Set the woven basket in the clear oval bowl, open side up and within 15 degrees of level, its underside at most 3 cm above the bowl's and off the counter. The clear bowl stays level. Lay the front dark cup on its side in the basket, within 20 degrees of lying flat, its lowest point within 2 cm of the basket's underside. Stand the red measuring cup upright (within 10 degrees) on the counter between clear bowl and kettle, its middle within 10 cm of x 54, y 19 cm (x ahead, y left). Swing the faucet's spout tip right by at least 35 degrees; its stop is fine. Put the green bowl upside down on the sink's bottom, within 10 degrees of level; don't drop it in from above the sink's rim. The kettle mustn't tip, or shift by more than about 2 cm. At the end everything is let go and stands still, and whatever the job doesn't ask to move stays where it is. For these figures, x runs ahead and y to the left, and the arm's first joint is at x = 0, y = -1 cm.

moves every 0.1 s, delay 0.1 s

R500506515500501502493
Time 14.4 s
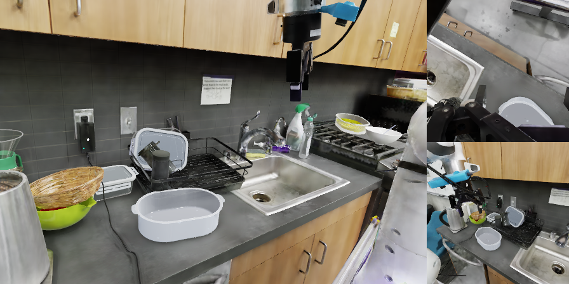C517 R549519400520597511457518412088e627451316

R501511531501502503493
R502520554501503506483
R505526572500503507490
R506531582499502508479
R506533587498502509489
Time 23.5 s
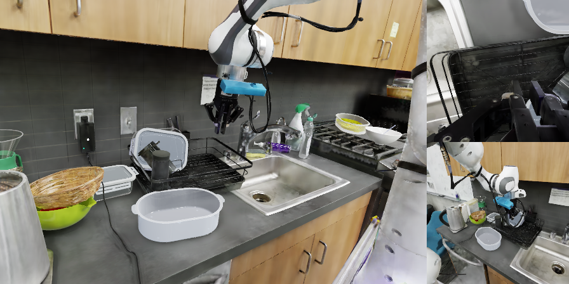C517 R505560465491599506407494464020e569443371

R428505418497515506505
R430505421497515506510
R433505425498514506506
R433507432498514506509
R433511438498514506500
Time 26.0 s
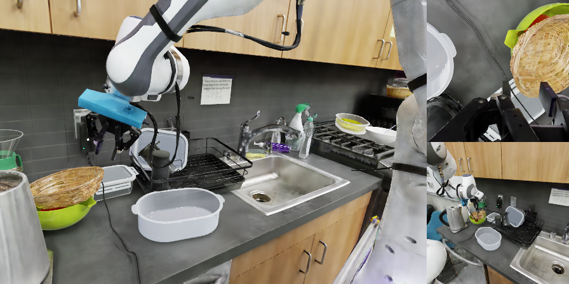C517 R433568416469594511405469498039e545452363

R501497498
R501497499
R501498499
hold
hold
hold
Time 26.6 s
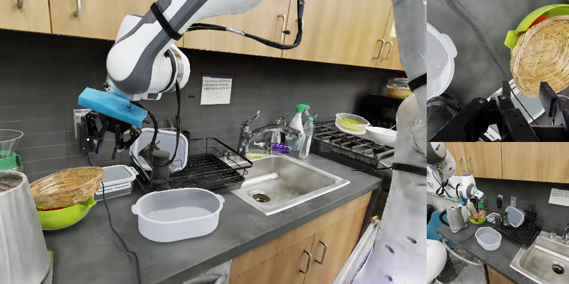C517 R433567416469595511405469498039e546451363

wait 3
R496511499498502500500
R493522498496504500500
R489535498495506500500
R484545499495507500500
R479548501497505501500
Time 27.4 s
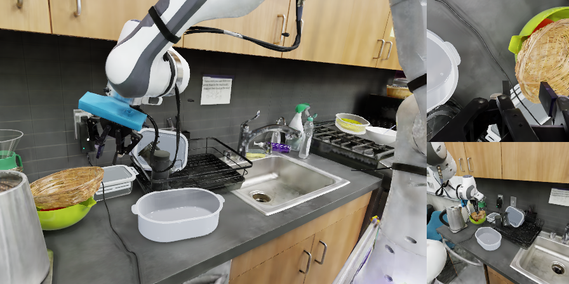C517 R434572414471595508405470503039e544453364

R474546505499504502500
R473540508500503503500
R475534509500502503500
R478523509500501503500
R481514508501501503500
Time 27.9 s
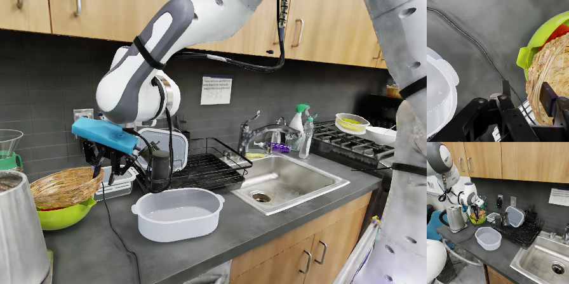C517 R431586414473596507404472507039e536460366

R484508508501501503493
R486505507501501504493
R487505506501501503487
R488506506501501503493
R489506505500500503470
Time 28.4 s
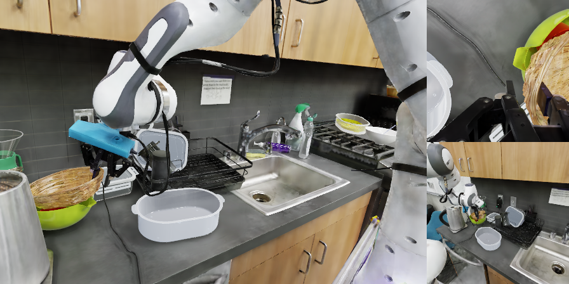C517 R429587414472596507405471508028e534462366

R492506505500500502476
R496504504500500501478
R498501502500500500488
R501501498500499499493
R502501496500499499493
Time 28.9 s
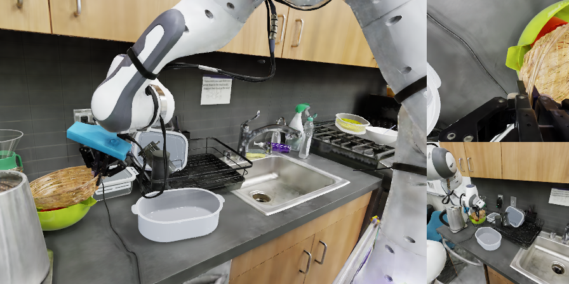C517 R426588416469595508405469509007e533464368

R503501497500499499493
R503500497
R503500497
R503500497
R503500498
R503500498
R503500498
R503500498
R503500498
R506484498
R509468499
R516451499
R521437501499499500493
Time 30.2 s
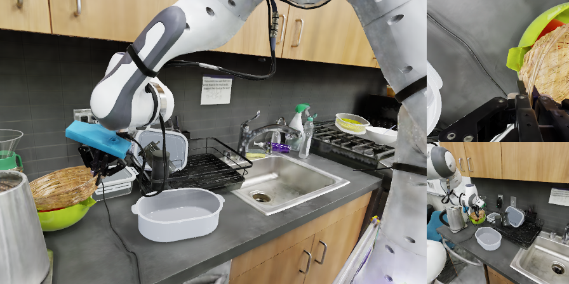C517 R427586415470595507405470507007e535462368

R542440501498497501493
R561449500496494501493
R582463500494491501493
R595473498492489501493
R600481499491488502493
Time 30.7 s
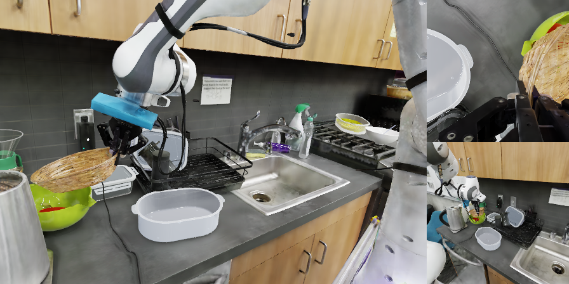C517 R443571415472596501404472500007e549450365

R600485501491488502493
R596492506492488503493
R592498510492488503493
R587506517492488504493
R584512523493488504493
